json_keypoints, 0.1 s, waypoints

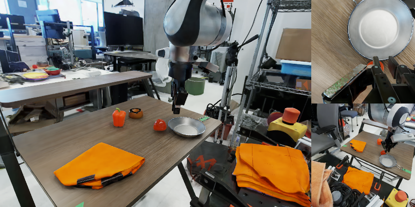R 575 -67 88, 1 1 -100, -73 68 0, 22. Camera 253 411 331, 61 -70 -37, -74 -67 5
{"arm": {"points": [573.6, -67.5, 207.9, 590.3, -81.2, 88.0, 559.5, -52.4, 87.8]}}

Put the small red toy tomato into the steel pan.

{"arm": {"points": [589.2, -52.5, 210.6, 615.3, -78.6, 90.5, 561.7, -27.2, 90.6]}}
